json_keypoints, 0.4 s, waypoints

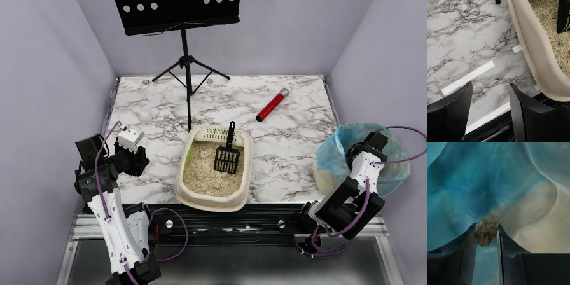R 175 -462 74, 24 -24 -94, -68 -73 1, 25. L 179 288 235, 72 -39 -57, -47 -88 0, 47. Camera -161 42 950, 48 0 -88, 0 -100 0
{"right": {"points": [145.9, -433.3, 187.1, 190.5, -446.0, 74.2, 160.0, -478.6, 74.6]}, "left": {"points": [92.7, 334.0, 303.9, 163.8, 258.3, 235.1, 195.0, 317.3, 234.9]}}

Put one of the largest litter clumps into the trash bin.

{"right": {"points": [142.2, -429.2, 172.1, 191.9, -425.7, 57.2, 143.9, -479.0, 57.2]}, "left": {"points": [92.8, 334.1, 303.9, 163.7, 258.1, 235.1, 195.1, 317.4, 234.7]}}
